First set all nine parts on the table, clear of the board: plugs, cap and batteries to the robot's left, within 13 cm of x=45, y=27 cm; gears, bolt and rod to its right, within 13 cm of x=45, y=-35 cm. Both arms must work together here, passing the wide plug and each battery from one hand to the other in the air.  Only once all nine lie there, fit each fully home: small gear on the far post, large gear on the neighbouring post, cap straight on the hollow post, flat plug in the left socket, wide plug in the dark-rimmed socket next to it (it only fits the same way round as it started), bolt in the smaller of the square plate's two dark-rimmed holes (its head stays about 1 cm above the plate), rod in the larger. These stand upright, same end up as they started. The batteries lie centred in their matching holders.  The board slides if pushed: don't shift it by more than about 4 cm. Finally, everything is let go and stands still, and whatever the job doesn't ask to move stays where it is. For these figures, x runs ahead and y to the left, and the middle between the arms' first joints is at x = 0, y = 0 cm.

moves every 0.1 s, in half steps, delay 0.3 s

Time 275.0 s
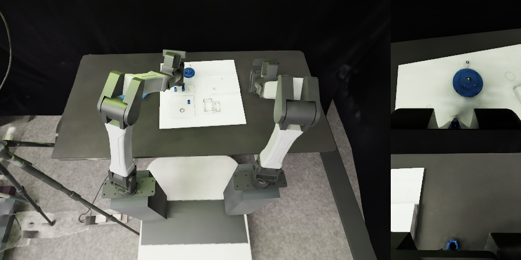C562 R566704415501562578600499499032 L477701423516561577598497482010

R498500516 L501506506
R498502512 L501506506
R497502506 L499506504
R496504501 L500506502
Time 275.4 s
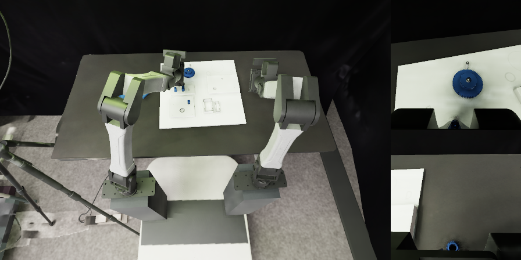C562 R566704417501561579600499499032 L477701424516561578598497482010

L500506502
L500506502
L500504502
hold
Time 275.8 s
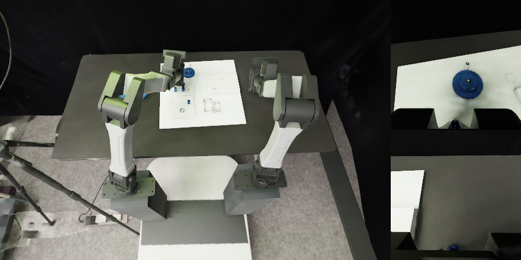C562 R565704417501561579600499499032 L477701424516560578598497482010

hold
hold
R502500500502500502474 L498502500491500505491
R502500500502500502474 L498504502485500508491
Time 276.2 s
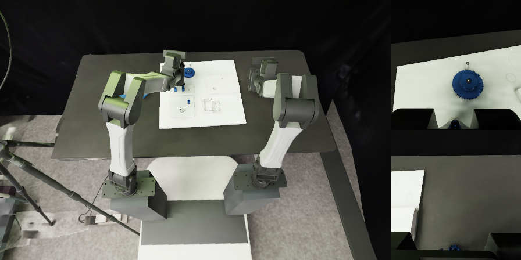C562 R565704417501561579600500499032 L478702424516560578598497482010

R500500500500500502487 L498506500480500509491
R500502498500500502494 L498504500478500509491
R502502498500500500494 L500504500485500506491
R502502498500500500494 L498502498492500503491
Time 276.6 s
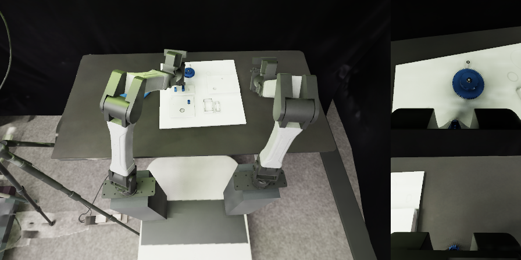C562 R565704418501561579600500498013 L478703424515566574598498482010

R500494498
R499488496
R499482496
R499476496
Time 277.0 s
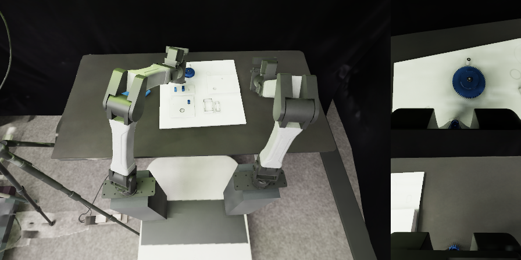C562 R565704418501561579600500498013 L478703424513570570598499482010

R499472496
R501464496
R501464496
R501466496
R498470498
